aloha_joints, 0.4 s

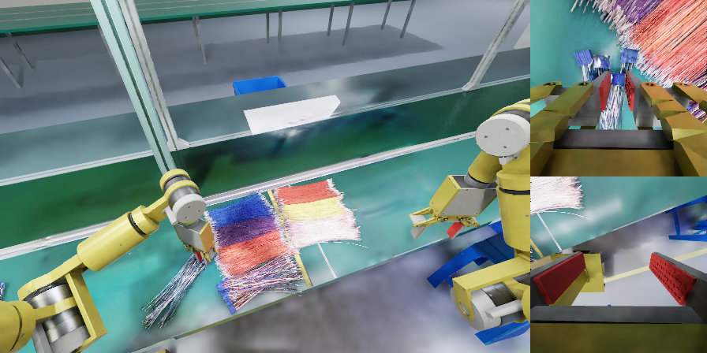R joints -57 84 -108 115 24 -143 -147, 413 -429 191, -1 0 -100, -1 -100 0, 83. L joints -118 -94 144 -87 -21 106 -33, 438 195 22, 0 0 -100, -42 -91 0, 20. Torso joints 214. Base. Camera 59 1 764, 71 0 -71, -1 -100 -1
[-2.055, -1.636, 2.517, -1.522, -0.367, 1.849, -0.575, 0.24, -0.999, 1.475, -1.890, 2.009, 0.419, -2.501, -2.564, 1.00, 0.214, 0.000, 0.000, 0.000]

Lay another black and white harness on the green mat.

[-2.077, -1.641, 2.509, -1.547, -0.387, 1.898, -0.583, 0.19, -0.999, 1.475, -1.890, 2.009, 0.419, -2.501, -2.564, 1.00, 0.214, 0.000, 0.000, 0.000]
